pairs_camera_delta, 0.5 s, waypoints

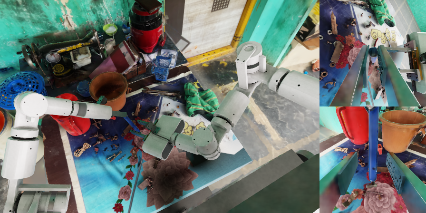R -91 84 797, -79 -16 60, 50 -73 46, 41. L -148 31 770, 70 13 70, 70 5 -71, 11. Camera 893, 0 -51 -86

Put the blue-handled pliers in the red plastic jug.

R: position x=+91 y=-126 z=+103 rotation rx=-10.5 ry=+1.0 rz=-19.3 grip=+1 | L: position x=-148 y=-99 z=-68 rotation rx=+4.9 ry=-29.9 rz=+1.4 grip=-11
